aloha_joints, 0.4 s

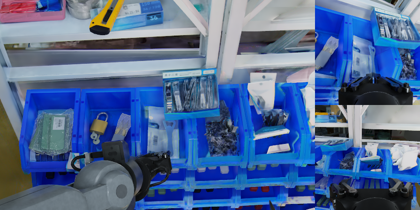R joints -81 64 25 119 23 -21 10, 531 -224 84, 95 12 -27, 13 -99 3, 89. L joints -23 -60 83 -81 -131 2 -24, 668 13 42, 64 -39 -66, -13 -90 41, 5. Camera 138 56 968, 58 -2 -81, -4 -100 0
[-0.405, -1.042, 1.456, -1.414, -2.287, 0.035, -0.413, 0.05, -1.409, 1.117, 0.444, 2.075, 0.407, -0.364, 0.179, 1.00]

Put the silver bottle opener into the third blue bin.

[-0.388, -1.074, 1.454, -1.338, -2.287, 0.052, -0.381, 0.00, -1.409, 1.117, 0.444, 2.075, 0.407, -0.364, 0.179, 1.00]
